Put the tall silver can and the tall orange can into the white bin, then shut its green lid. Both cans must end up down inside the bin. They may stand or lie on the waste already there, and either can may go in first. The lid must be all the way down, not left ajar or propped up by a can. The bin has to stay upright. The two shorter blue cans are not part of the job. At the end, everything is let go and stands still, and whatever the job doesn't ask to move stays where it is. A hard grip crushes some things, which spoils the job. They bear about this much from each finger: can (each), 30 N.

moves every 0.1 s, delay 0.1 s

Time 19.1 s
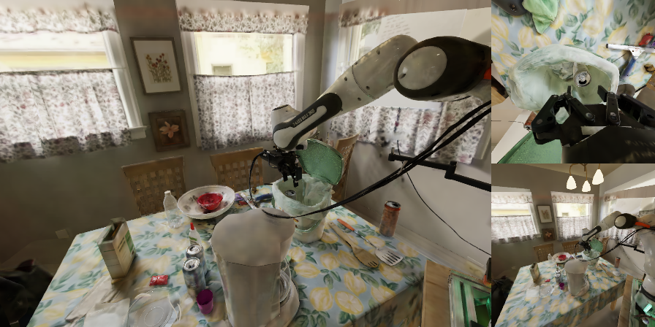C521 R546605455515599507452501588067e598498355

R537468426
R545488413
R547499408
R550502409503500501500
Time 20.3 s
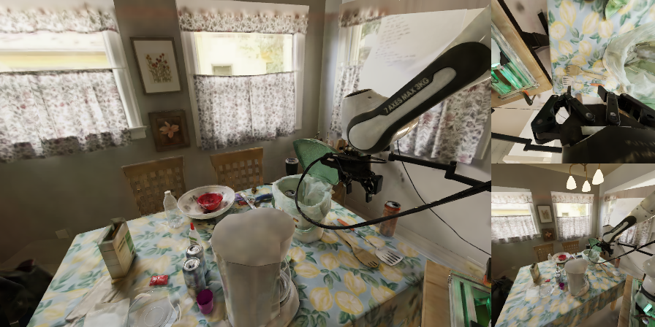C521 R595596400517598504453504588067e620473300

R580504548504499501500
R577506556504499500500
R576508562503498499500
R575515566502498498500
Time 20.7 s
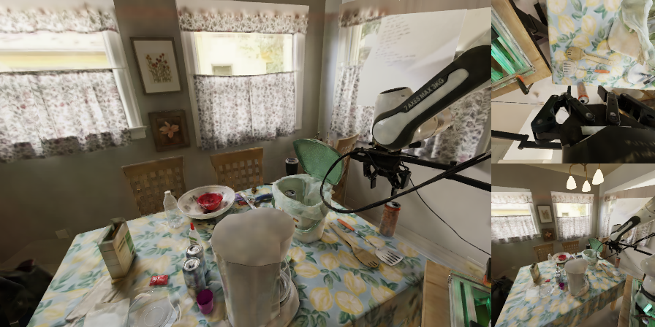C521 R620597409514599506453501588067e622473303

R576522567501498497500
R567537561501499497500
R557550555501499497500
R537554542
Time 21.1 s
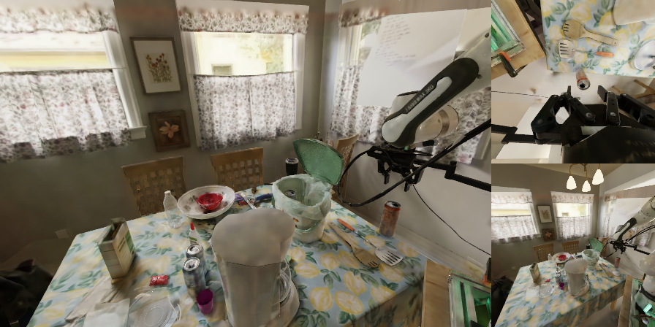C521 R641603423514599507453500588067e624475318

R521552532
R509535524
R505518520
R504505517
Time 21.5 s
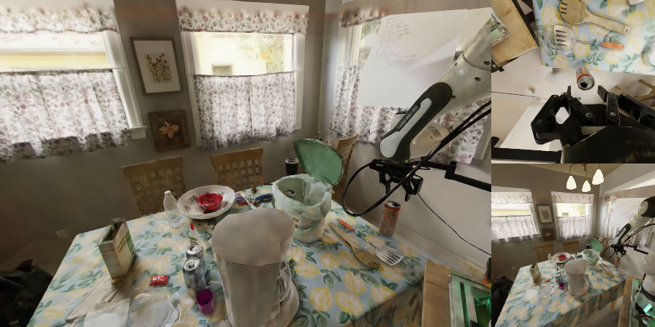C521 R647617428515599505453502588067e624480333

R503498516503499500500
R503497514503499500500
R503498513
R503500510
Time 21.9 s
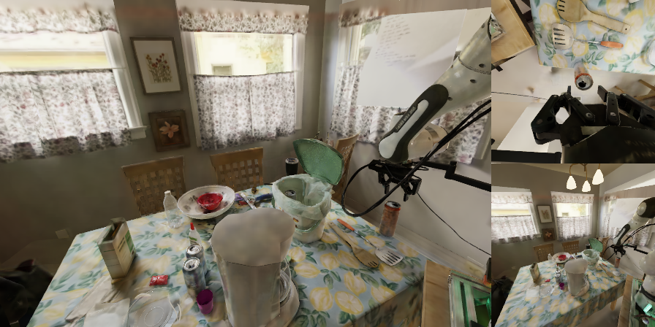C521 R648617430515599507452501588067e624480335

R503502507
R502503504
R501503502
hold
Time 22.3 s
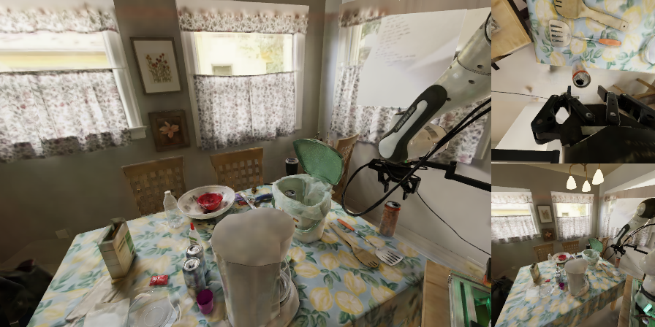C521 R648617432515599508452500588067e624481336

hold
hold
hold
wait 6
R500510499500500500521
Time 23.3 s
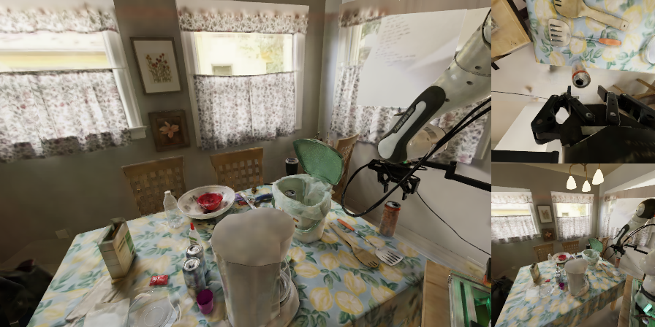C521 R648618432515598508452500588067e624481336

R500521498500500500521
R501534498500500500518
R501543498500500500509
R501542498
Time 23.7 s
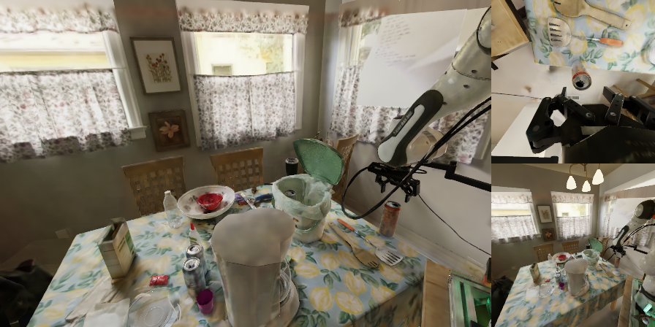C521 R648622432515598508451500587087e624483339

R501537499
R500524500
R500512501
R500504502
